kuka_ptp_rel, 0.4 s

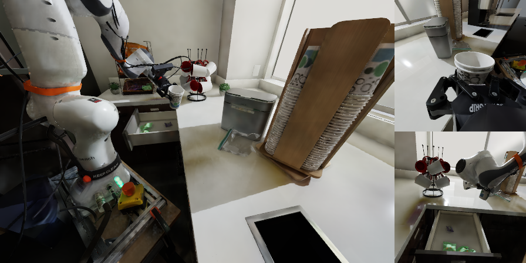R joints 25 9 5 -120 -48 87 -36, 465 35 162, -4 -87 -49, -100 8 -6, 76. Camera -71 -508 412, 68 49 -55, 59 -81 1

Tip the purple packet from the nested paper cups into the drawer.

PTP_REL {A1 0.24, A2 4.58, A3 2.42, A4 9.36, A5 13.69, A6 5.17, A7 5.08}
GRIP(64.4)
